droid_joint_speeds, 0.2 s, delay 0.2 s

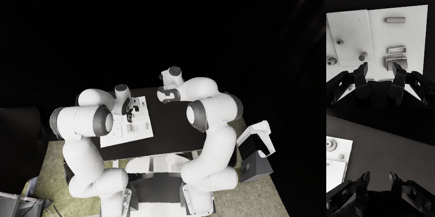R joints -11 19 23 -121 -12 158 -44, 641 -104 183, 32 11 -94, 33 -94 0, 44. L joints 5 14 -13 -137 5 149 28, 490 172 88, -3 0 -100, -100 -7 3, 55. Camera -175 -33 1194, 55 -3 -83, -6 -100 -1

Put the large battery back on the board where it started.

[0.00, 0.00, 0.00, 0.00, 0.00, 0.00, 0.00, 0.48, -0.04, 0.18, 0.08, -0.06, 0.15, 0.26, -0.18, 0.01]
